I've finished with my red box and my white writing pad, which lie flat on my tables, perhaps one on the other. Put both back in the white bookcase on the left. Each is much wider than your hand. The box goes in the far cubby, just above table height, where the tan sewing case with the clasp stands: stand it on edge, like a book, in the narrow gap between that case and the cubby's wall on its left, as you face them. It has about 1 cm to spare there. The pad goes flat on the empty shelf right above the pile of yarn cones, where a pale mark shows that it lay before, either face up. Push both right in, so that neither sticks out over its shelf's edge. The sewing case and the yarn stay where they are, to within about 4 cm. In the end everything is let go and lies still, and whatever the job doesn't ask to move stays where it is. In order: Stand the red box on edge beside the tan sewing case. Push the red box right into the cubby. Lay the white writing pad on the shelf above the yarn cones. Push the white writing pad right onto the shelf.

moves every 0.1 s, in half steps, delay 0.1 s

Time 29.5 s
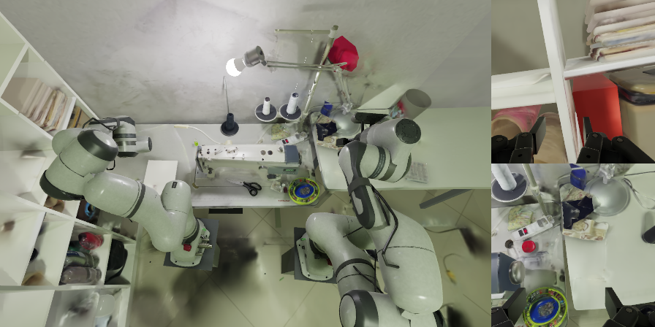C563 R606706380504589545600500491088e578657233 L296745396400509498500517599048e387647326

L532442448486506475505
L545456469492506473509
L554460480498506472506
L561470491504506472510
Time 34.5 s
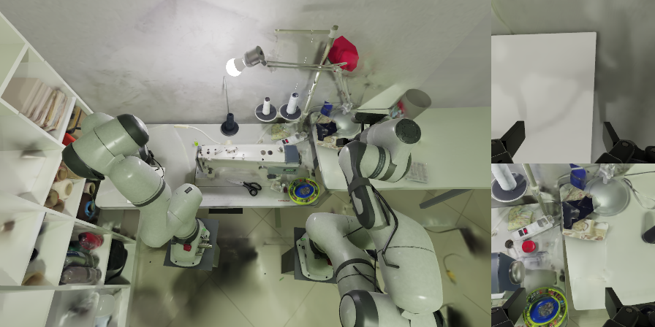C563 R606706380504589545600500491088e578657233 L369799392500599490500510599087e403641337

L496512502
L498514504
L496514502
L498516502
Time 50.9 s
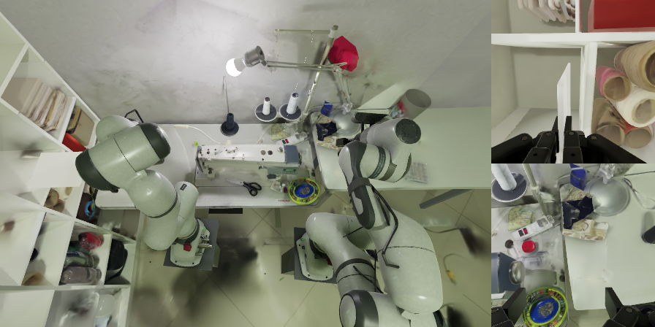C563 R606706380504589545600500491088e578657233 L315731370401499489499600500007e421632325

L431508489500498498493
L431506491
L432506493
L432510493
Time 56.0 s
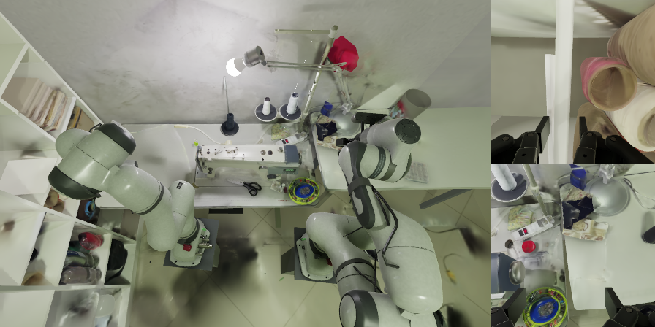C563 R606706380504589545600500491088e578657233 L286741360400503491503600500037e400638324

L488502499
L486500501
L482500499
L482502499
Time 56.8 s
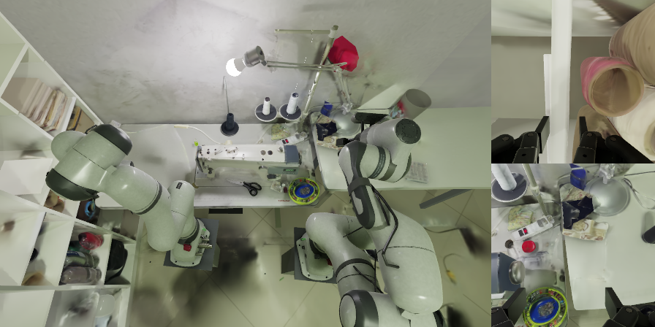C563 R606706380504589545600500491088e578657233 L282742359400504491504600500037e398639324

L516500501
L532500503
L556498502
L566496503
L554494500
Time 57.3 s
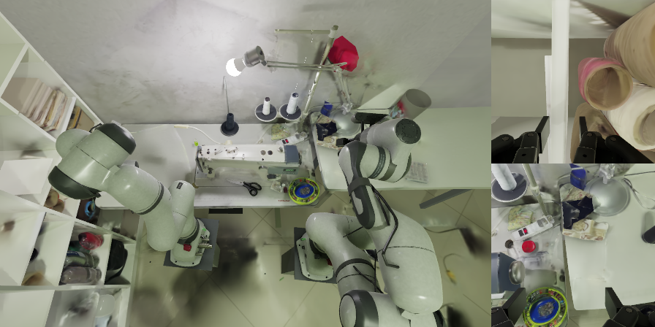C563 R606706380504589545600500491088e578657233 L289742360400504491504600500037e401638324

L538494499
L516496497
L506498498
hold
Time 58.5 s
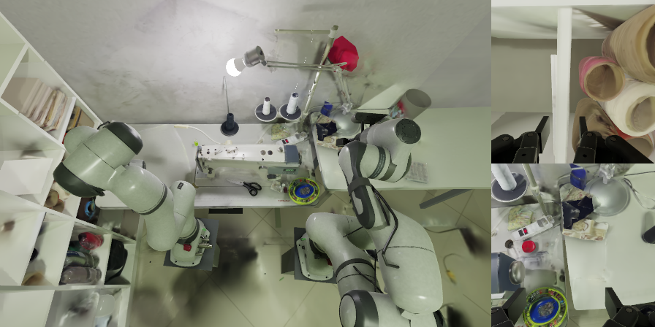C563 R606706380504589545600500491088e578657233 L295742360400504491504600500037e405636325

hold
hold
hold
hold
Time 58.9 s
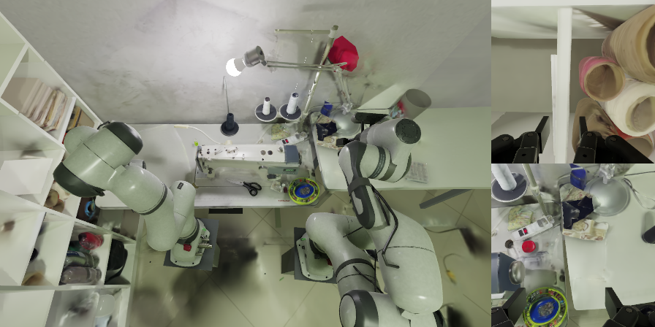C563 R606706380504589545600500491088e578657233 L295742360400504491504600500037e405636325

done
